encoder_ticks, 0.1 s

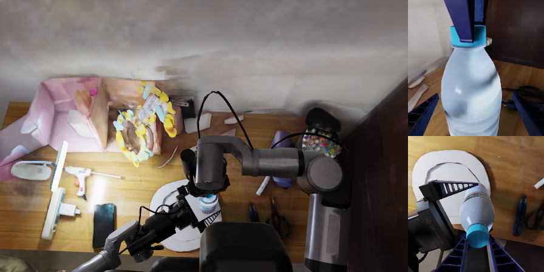R joints -107 -34 75 -97 -102 87 -15, 295 19 253, 0 0 -100, 24 -97 0, 29. L joints -1 49 -44 -112 -4 -18 61, 299 9 166, 51 -86 -4, -86 -51 0, 103. Camera 61 53 1311, 38 -1 -93, 1 -100 2
834,1666,2899,939,885,3034,1875,29,2035,2604,1549,775,1999,1841,2737,103

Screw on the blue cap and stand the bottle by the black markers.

835,1649,2896,937,880,3039,1858,0,2049,2617,1556,769,2000,1830,2738,103
